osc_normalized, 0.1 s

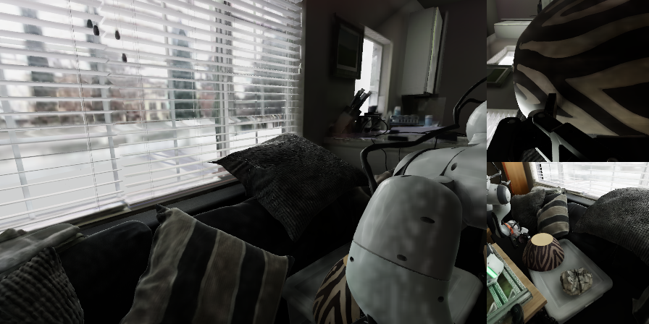R 324 184 225, 10 -99 5, 0 -5 -100, 88. Camera 212 701 732, 67 -71 -21, -73 -68 -3

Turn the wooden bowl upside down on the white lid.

[-0.003, 0.028, -0.005, -0.001, -0.002, 0.004, -0.99]
